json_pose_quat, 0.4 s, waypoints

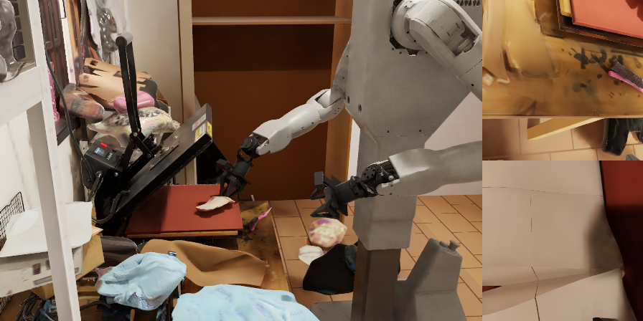R 557 -85 104, 53 44 -72, 63 -78 0, 24. L 318 253 217, 67 -48 -57, -15 -83 53, 55. Base. Camera 650 1492 819, -9 -93 -34, -100 10 0
{"right": {"position": [0.557, -0.085, 0.104], "rotation": [0.126, -0.875, -0.311, -0.350], "gripper": 0.024}, "left": {"position": [0.318, 0.253, 0.217], "rotation": [0.286, 0.884, 0.032, 0.368], "gripper": 0.055}, "base": [0.000, 0.000, 0.000]}

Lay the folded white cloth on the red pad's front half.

{"right": {"position": [0.571, -0.086, 0.100], "rotation": [0.123, -0.877, -0.310, -0.346]}, "left": {"rotation": [0.285, 0.884, 0.033, 0.368]}}
